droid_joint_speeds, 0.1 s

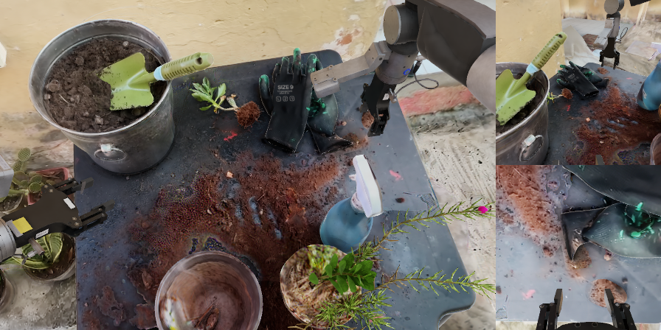R joints 84 31 -120 -40 31 12 68, 532 -327 70, -5 3 -100, 99 -16 -6, 54. L joints -15 67 28 -96 -46 11 -48, 454 206 204, 41 -78 -48, -89 -46 0, 48. Camera 123 54 860, 43 -13 -89, -28 -96 0

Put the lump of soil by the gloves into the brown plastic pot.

[-0.31, -0.14, 0.09, 0.61, 0.13, 0.11, -0.23, 0.23, 0.00, 0.00, 0.00, 0.00, 0.00, 0.00, 0.00, 0.32]
